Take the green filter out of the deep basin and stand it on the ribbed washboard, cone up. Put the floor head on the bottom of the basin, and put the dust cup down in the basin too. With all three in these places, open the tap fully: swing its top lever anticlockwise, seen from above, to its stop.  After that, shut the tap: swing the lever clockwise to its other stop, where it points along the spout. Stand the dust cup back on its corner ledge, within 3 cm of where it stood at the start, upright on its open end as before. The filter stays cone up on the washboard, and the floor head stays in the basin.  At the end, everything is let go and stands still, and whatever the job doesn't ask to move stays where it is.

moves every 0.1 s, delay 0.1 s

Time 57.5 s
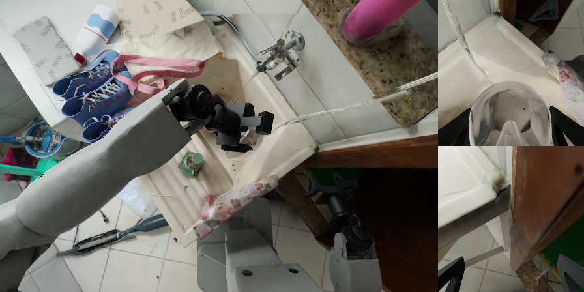C584 R602668240501562578600498500089e598649090 L530622268569571485481497402073e409591210

L517461498501489500490e505499506
L529483492500491501490e514508512
L532499490500495500490
L535506484498497500490
L535506488499495500490
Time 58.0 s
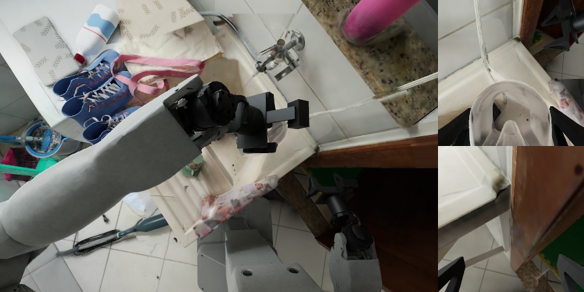C584 R602668240501562578600498500089e598649090 L542607267570571499499499400073e412590214

L533502493500495500490e519506515
L532501490499496499490e518502516
L527499493500496500490
L524498496502496500490
L521501495501497500490
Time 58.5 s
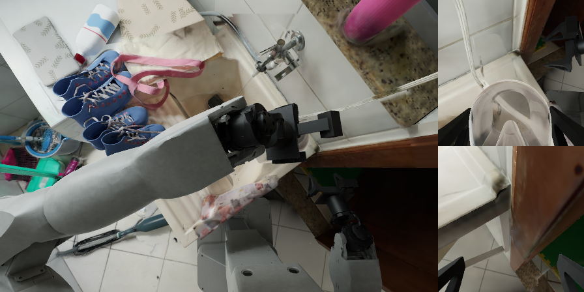C584 R602668240501562578600498500089e598649090 L554608265570572505508499400073e419594220

L516502493e507491510
L510505497500499500490e502487507
L506503502
L504502504
L504507501e499487504
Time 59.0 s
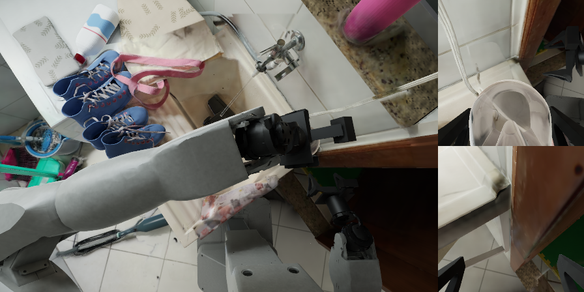C584 R602668240501562578600498500089e598649090 L560610263570571507511499401073e422591223

L505509500e499483505
L503505501
L503498505
L502500504e499488503
L501501502e499489503
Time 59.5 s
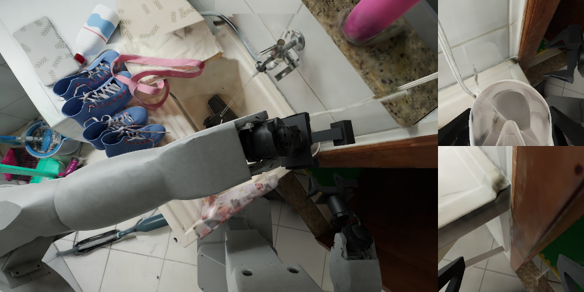C584 R602668240501562578600498500089e598649090 L562613262570571506511498401073e422588224

L499498504
L500497504
L500499503
hold
hold
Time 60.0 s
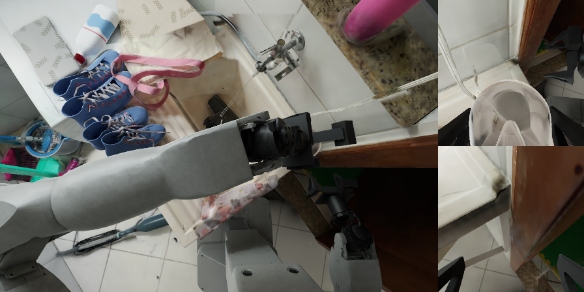C584 R602668240501562578600498500089e598649090 L562613262570571507510499401073e422585225

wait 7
L500502500
L500504500500499500490
L499506500e497485502
L500507500e497480503
L498504501
L497504501
L498507499e499488502
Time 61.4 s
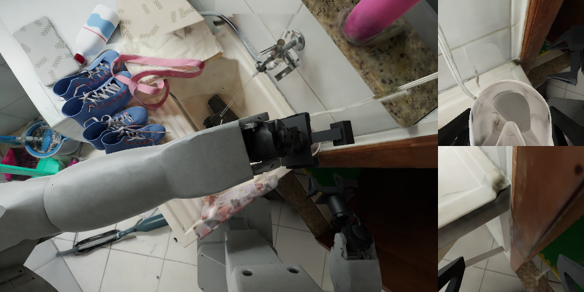C584 R602668240501562578600498500089e598649090 L563614262570571508511500401073e421580226

L498509500e499486502
L500500500500500500490
L500500500
L499503499
L499503499
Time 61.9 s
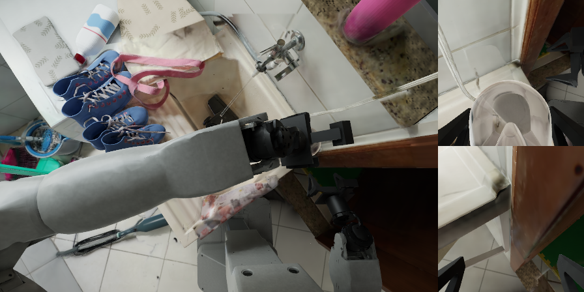C584 R602668240501562578600498500089e598649090 L563614263572569508511500401073e421577226

L499503500499500501518
L499503500499500501518
L499503499500500501514
L499504499
L499503499
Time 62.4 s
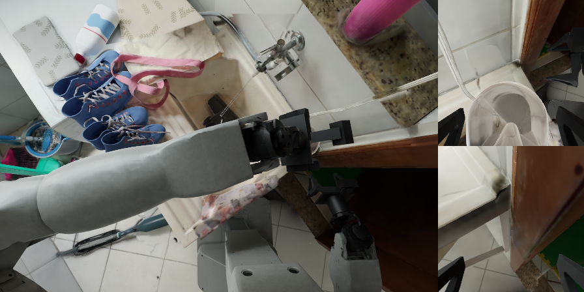C584 R602668240501562578600498500089e598649090 L563614263572569508511500401088e420576226

L499502500
hold
L494491499
L489480498
L485472499
L484468502
L480469501e483472489
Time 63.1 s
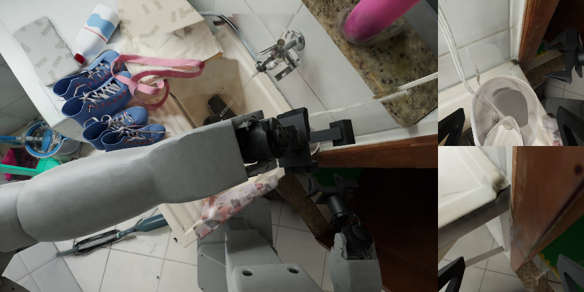C584 R602668240501562578600498500089e598649090 L559608262571570508511500401088e417573224

L476470499e480470485
L467466500
L460463501
L473478502
L488492503
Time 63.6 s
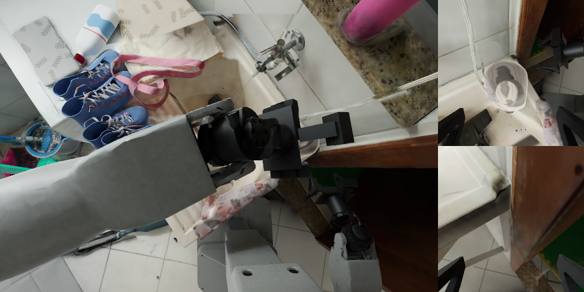C584 R602668240501562578600498500089e598649090 L546593261572569507511499401088e408563216

hold
L502501498
L501501498
L501501498
hold
hold
